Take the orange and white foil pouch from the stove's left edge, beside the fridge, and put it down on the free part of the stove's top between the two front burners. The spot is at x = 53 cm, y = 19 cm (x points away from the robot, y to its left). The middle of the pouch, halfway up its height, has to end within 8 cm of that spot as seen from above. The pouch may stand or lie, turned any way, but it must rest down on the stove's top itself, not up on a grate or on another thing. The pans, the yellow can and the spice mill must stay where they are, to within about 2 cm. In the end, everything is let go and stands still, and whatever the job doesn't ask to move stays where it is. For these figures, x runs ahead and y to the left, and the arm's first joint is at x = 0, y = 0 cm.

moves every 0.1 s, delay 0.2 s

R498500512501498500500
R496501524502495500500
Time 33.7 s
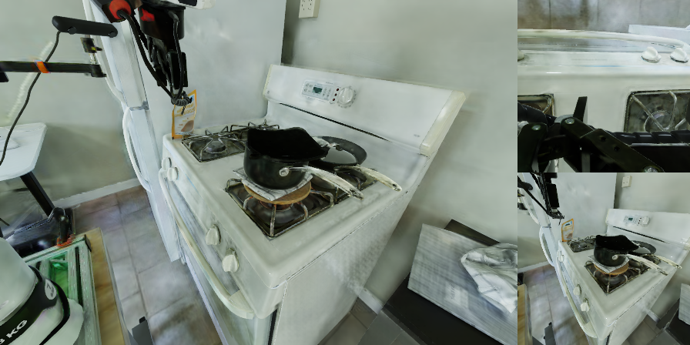C531 R451532369485597517440477576088e383463268

R495501535503494500500
R496501536502495500500
R496500536502496500500
R497500523
R498500523502497500500
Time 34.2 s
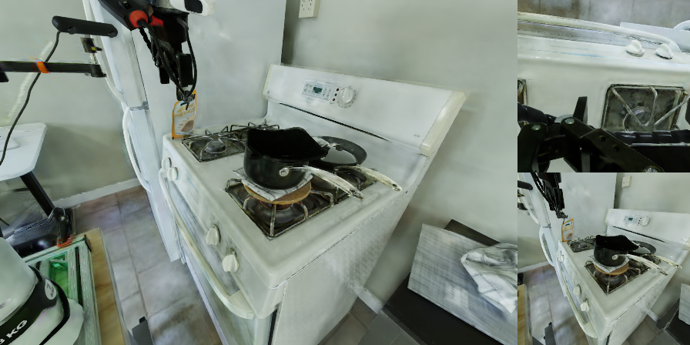C531 R448532384483597519433475570088e389461273

R496499527503495500500
R494500538503494500500
R498502525502496500500
R499500523502496500500
R495498527503495500500
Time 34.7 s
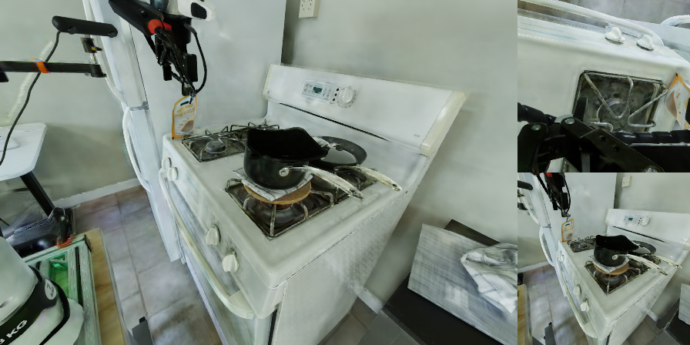C531 R446533398482596521428472564088e395459282

R493500539503494501500
R498503525502496501500
R499500522502496500500
R496498527503494499500
R493500539503493500500
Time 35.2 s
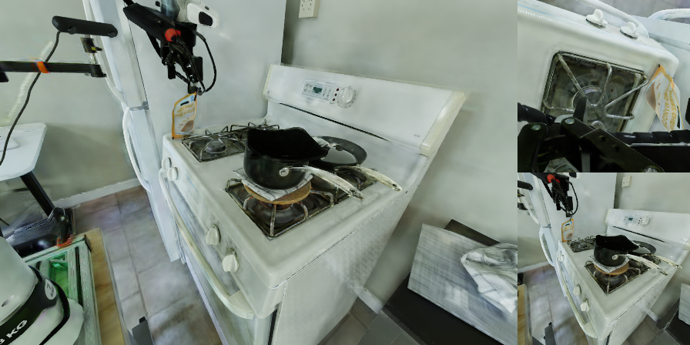C531 R444533412480595524422470555088e402458291

R498503525502496501500
R499500523502497501500
R495497527503495500500
R493499538503494500500
R498503525501497500500
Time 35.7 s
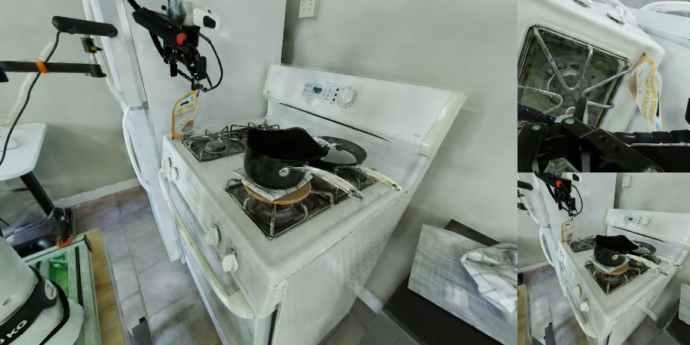C531 R441533425477594526418467546088e406459299

R500500518501497500500
R498497517502496499500
R496499522502496500500
R499502518
R500500512501498500500
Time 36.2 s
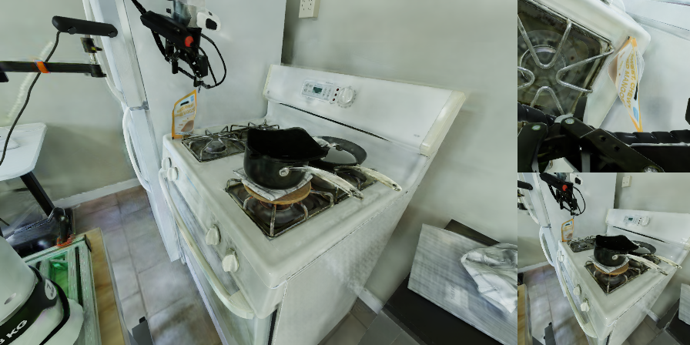C531 R439534437475593527415466540088e411461307

R499499510
R499500509501498500500
R499500509
R500500508501498499500
R499500508
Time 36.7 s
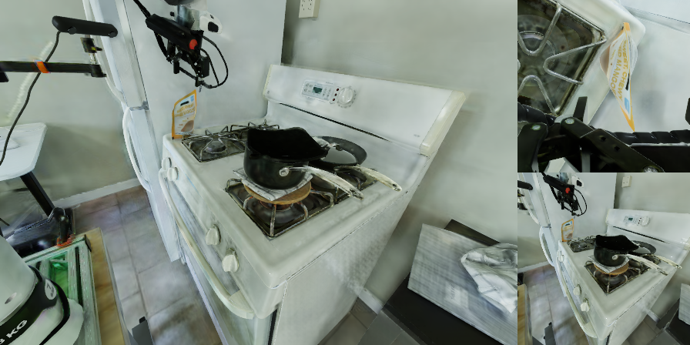C531 R439534442474593528414465536088e413462311

R500500508501498500500
R500500506
R500499503
hold
hold
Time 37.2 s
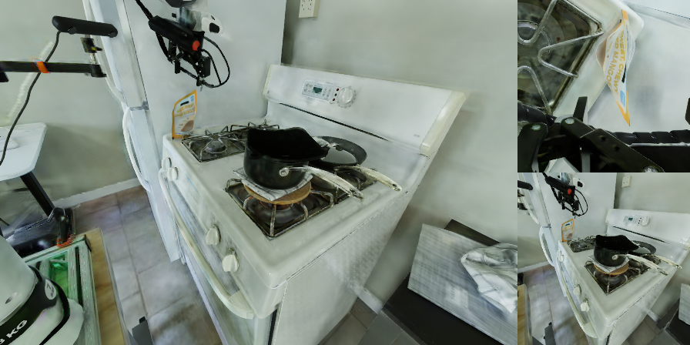C531 R438534445474592528413465534088e414463314

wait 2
R497509500500500500492
R493518500500501500492
R490530503500501499480
R490530506501501499487
R492526506500501499489
R496520505500501500486
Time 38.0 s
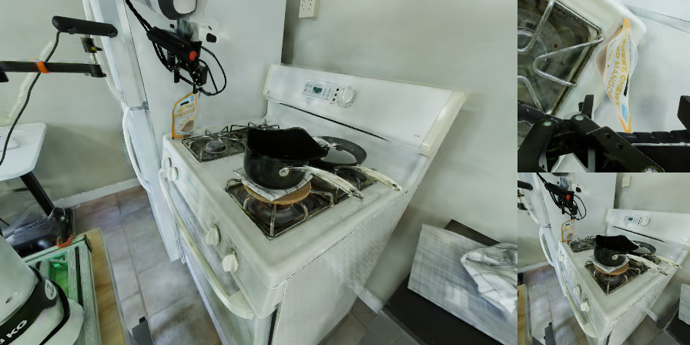C531 R434545446474593528413465535066e414464315

R497516505500500500487
R498513505501500499490
R497511504
R497508503
R499507502500500500460
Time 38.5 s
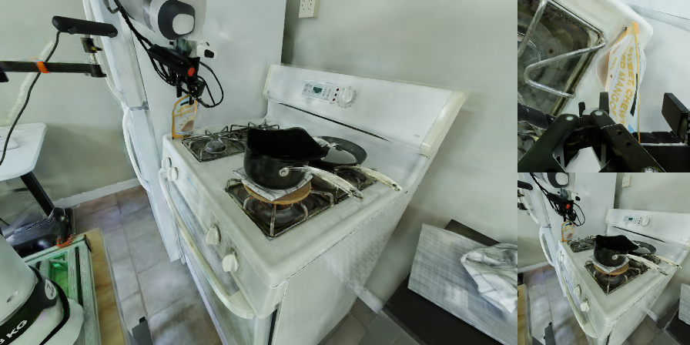C531 R432552448475593528413466535053e415465317

R499508503500500500460
R499508504500500500460
R498507504501500500460
R499505503501501500470
R500502501500500500480
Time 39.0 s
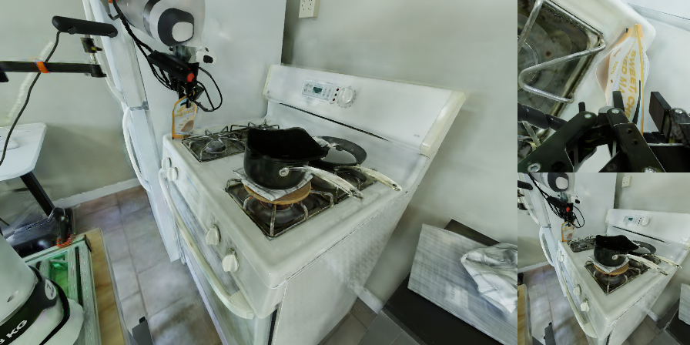C531 R431555449475593528413465535021e415465319

R500501500500500499489
R500501500500500499490
R501501500500500499491
R501502500500500500491
R501501500
R501501500
R501501500
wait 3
R501493500
R501484500
R502469498
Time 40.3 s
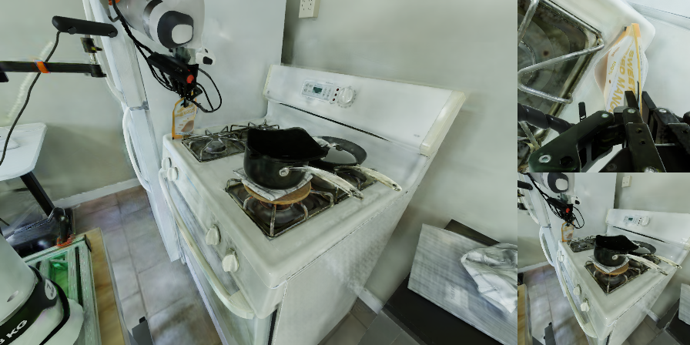C531 R431555449475592529413465535009e415465318

R500458496
R501460493
R502468492
R502484495
R499492499
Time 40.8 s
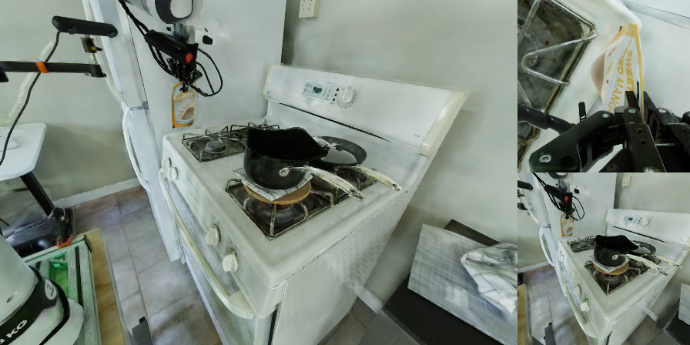C531 R433540447475592529413466535008e414464315

R497498500
R497498501
R497497501
R497497501
R498497500
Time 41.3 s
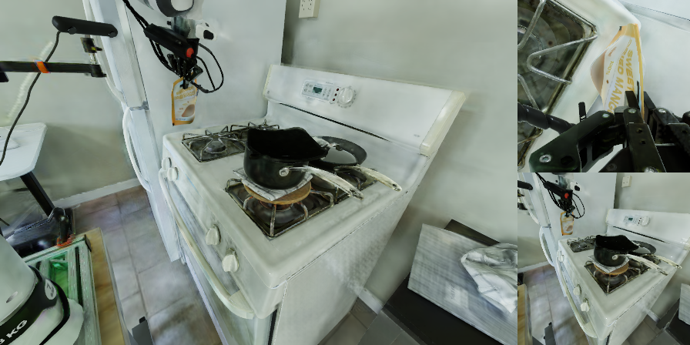C531 R434539447475592528413465535008e414463314

R499498500
hold
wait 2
R509499492498501499493
R519498484497502498493
R529497477496502497493
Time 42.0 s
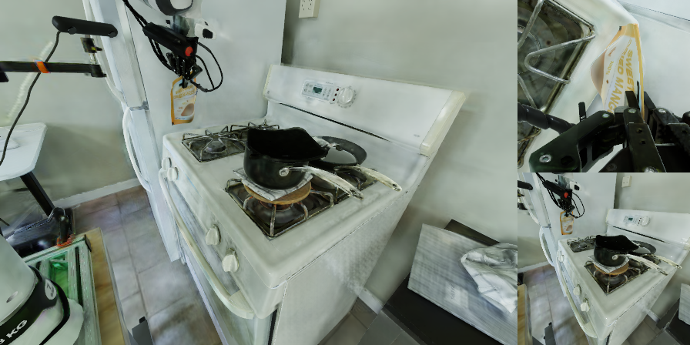C531 R434538446475593528413466536008e413463313

R529497476496501497493
R528499476496501497493
R518499485
R518499484498501498493
R522499481496501498493
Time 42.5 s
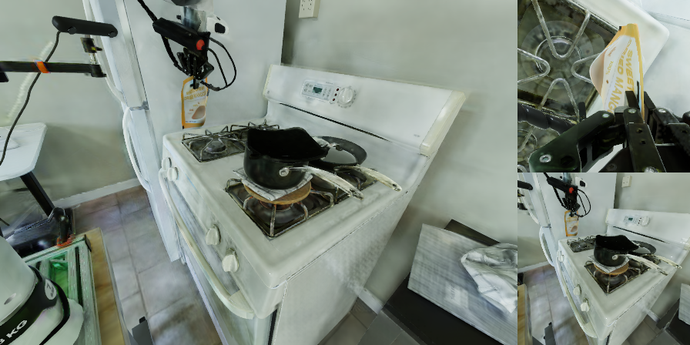C531 R448536436480595523413472540008e414462310

R531498475495502497493
R520497484497501498493
R517498486497501498494
R521499482496501498494
R532498475496502497494
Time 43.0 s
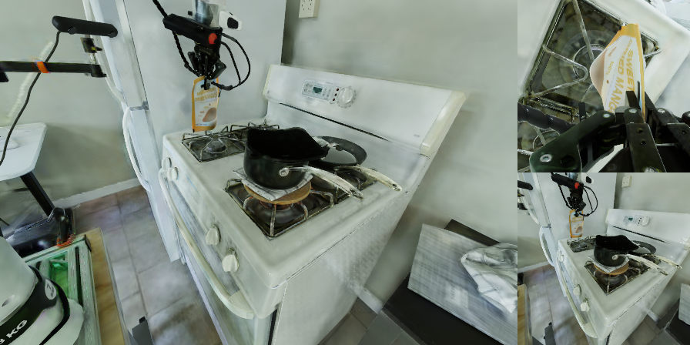C531 R458536427483597518413477544007e415462308

R520497484498501498494
R517498485497501498494
R521499482496501498494
R532498475495502497494
R521498484497501498494
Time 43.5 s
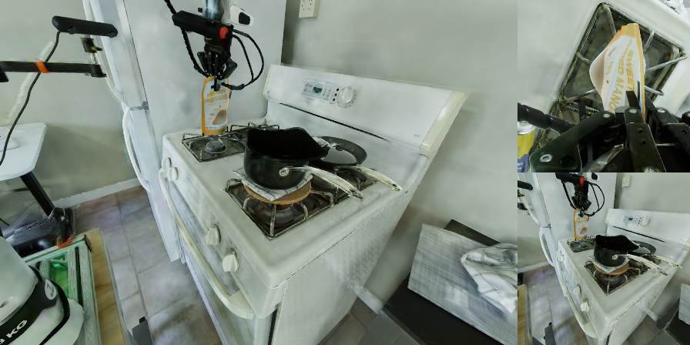C531 R471535417488599512414483548006e415462307

R518501486497501498494
R522502483497501498494
R531503476496501498494
R520501485
R512514492498500499494
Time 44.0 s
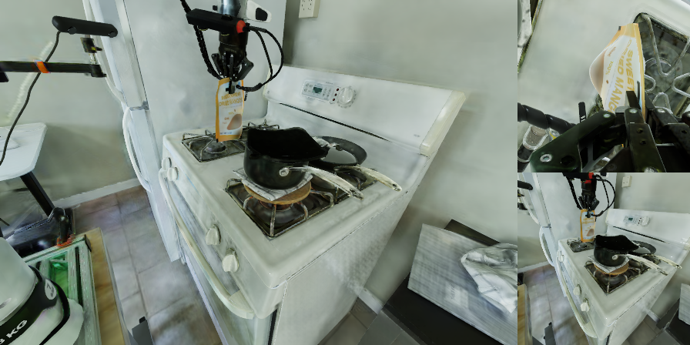C531 R484535407491599507415489551006e417462306

R511525493499501498494
R515531490499501498494
R510519493
R503513498
R501513501
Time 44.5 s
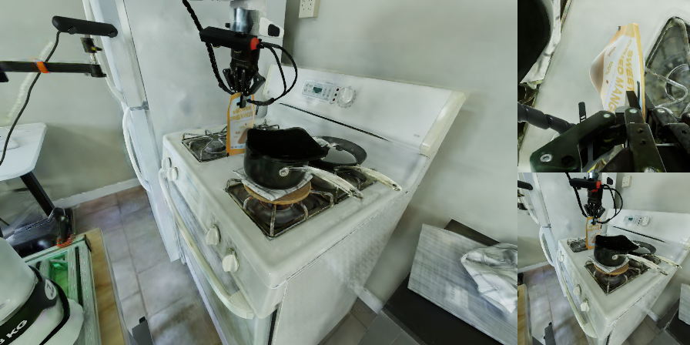C531 R489544403493600505415491552006e419462307

R501518500
R501515501
R501509500
R501506500
R501507500
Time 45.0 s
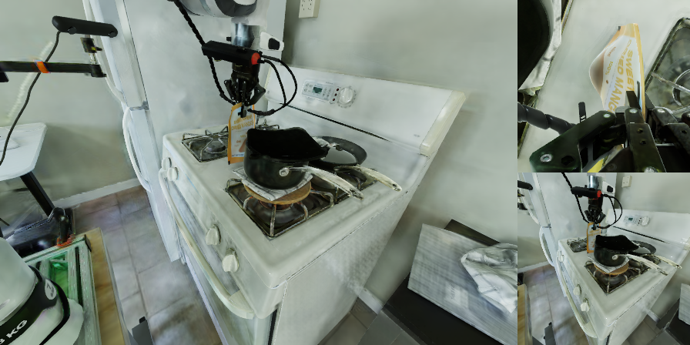C531 R489550403493600505415491552006e420462307

R501508501
R501509501
R501508501
R501505500
R501503500
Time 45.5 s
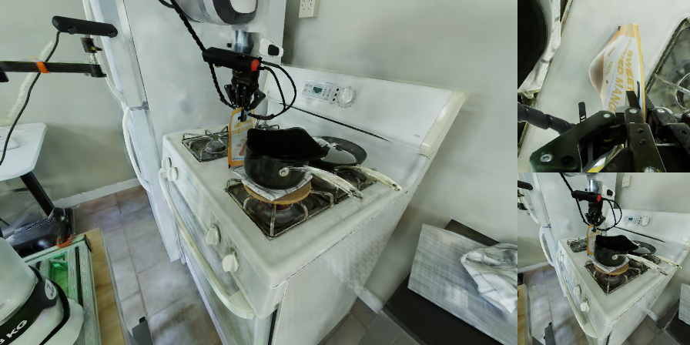C531 R489554403493600505415491552006e420463308

R501503500
R500503500
R501502500
R501502500
R501502500
R500502500
R500502500500500500538
R500502500500500500538
R501501500500500500536
R501498500500500500526
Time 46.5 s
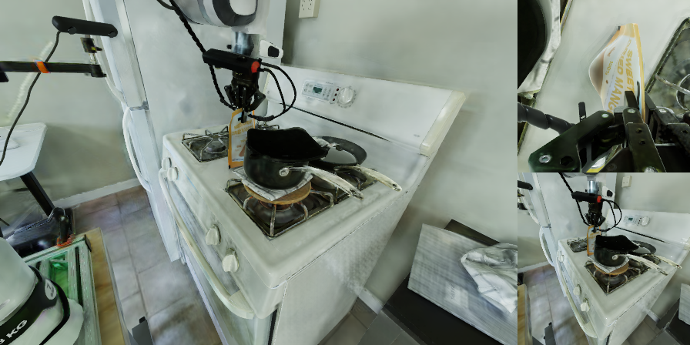C531 R489554403493600505415491552018e420463308

R501486500499500500517
R501475498499500500508
R502457497
R503449495
R503452496
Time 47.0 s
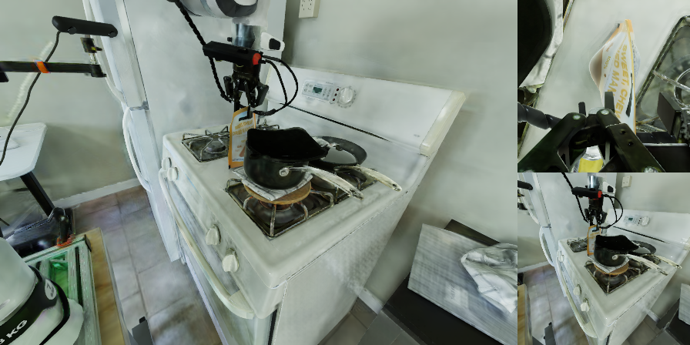C531 R490542403494600505415492552044e420462307

R502460497
R501481499
R501494499
R501503499
hold
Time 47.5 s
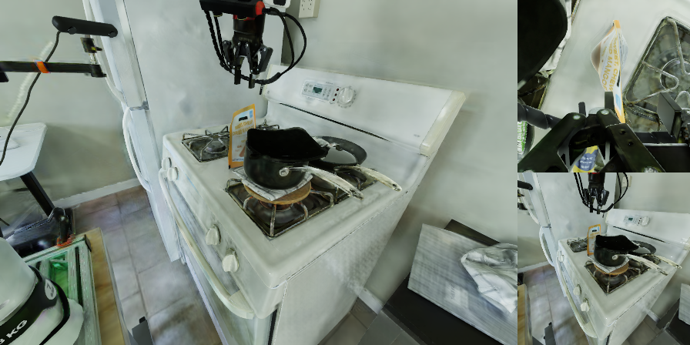C531 R491529402493600505415492552044e419462306

hold
hold
hold
hold
hold
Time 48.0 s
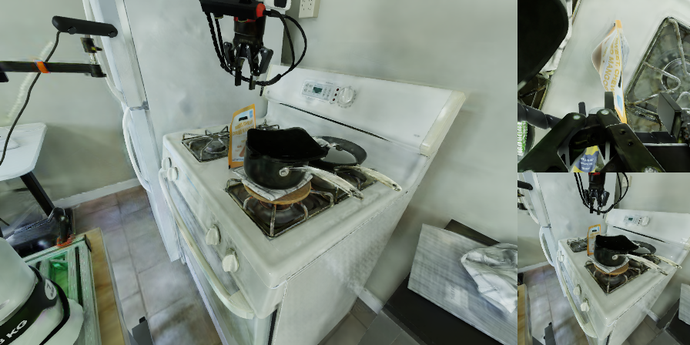C531 R491529402493600504415492552044e419462306

hold
hold
hold
hold
hold
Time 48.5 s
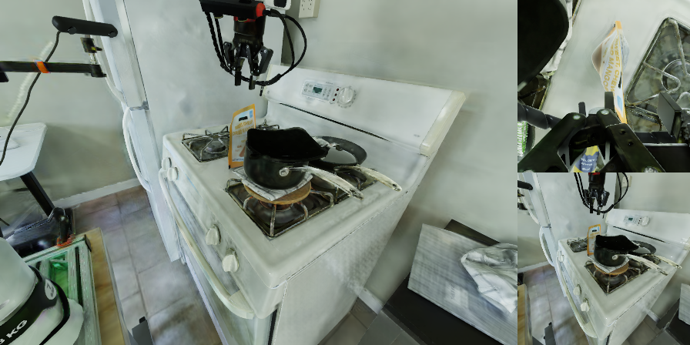C531 R491529402493600504415492552044e419462306

hold
hold
hold
hold
hold
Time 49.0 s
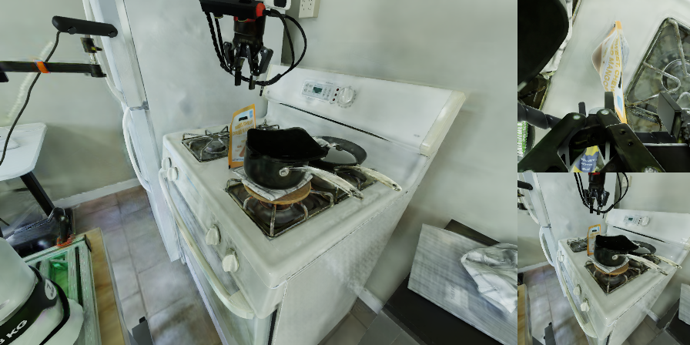C531 R491529402493600504415492552044e419462306

done
